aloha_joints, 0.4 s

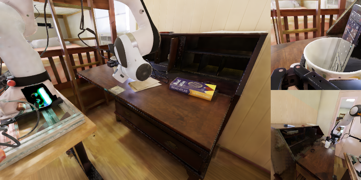R joints -35 29 -16 -131 67 79 15, 400 -106 109, 39 91 -9, 92 -40 0, 82. Camera -40 -647 273, 65 59 -48, 66 -75 -2
[-0.613, 0.512, -0.275, -2.283, 1.168, 1.384, 0.266, 0.98]

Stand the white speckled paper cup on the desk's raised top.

[-0.616, 0.504, -0.286, -2.291, 1.158, 1.359, 0.264, 0.98]
